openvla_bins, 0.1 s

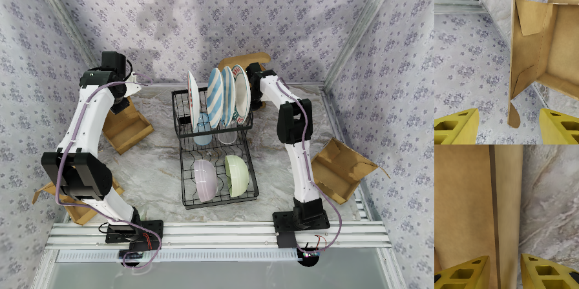R 158 -189 1050, -7 25 97, 24 94 -22, 22. L -378 -159 776, -49 0 87, 55 77 31, 45. Camera 852, -1 -50 -86

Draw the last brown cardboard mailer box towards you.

128 128 128 128 128 128 45 128 128 128 128 128 128 123
